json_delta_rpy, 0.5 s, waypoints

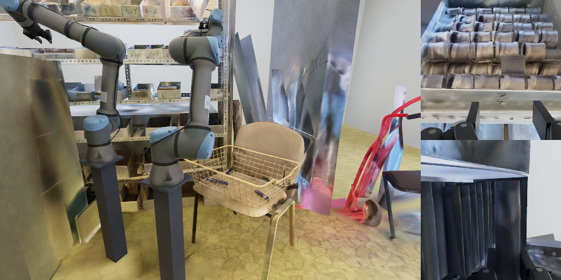R 807 11 854, 76 56 -33, 26 19 95, 22. L 78 757 826, 69 55 -47, 63 -78 0, 50. Camera -669 -865 647, 82 49 -29, 52 -86 0

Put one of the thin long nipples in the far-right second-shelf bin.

{"right": {"position": {"x": 13.9, "y": 5.0, "z": -18.9}, "rotation": {"roll": -6.1, "pitch": 8.2, "yaw": -0.1}, "grip": 0.42}, "left": {"position": {"x": 0.1, "y": 0.0, "z": -0.1}}}
